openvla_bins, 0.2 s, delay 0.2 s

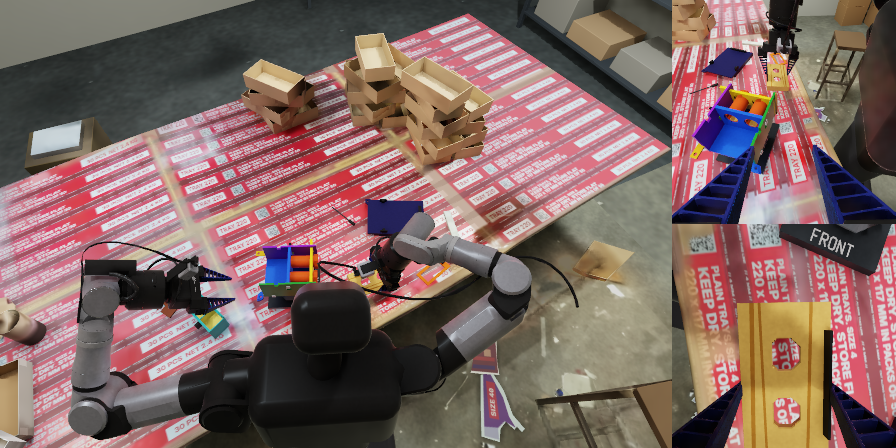R 123 173 1245, -33 53 78, -36 -84 41, 82. L -267 163 980, 86 5 52, 29 78 -56, 58. Camera 1220, -3 -55 -83

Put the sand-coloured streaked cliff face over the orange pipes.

117 122 120 143 102 127 100 128 128 128 128 128 128 144
